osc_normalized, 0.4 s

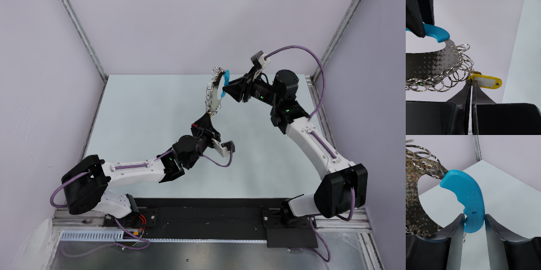R 370 -64 355, 56 83 -1, 81 -55 -19, 27. L 298 5 269, 84 -54 1, -8 -13 -99, 2. Camera -192 11 952, 52 2 -85, 1 -100 -1

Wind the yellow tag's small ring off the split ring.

[0.050, 0.041, -0.019, 0.035, 0.049, 0.118, 1.00, 0.010, 0.011, 0.002, -0.022, -0.024, -0.148, 1.00]
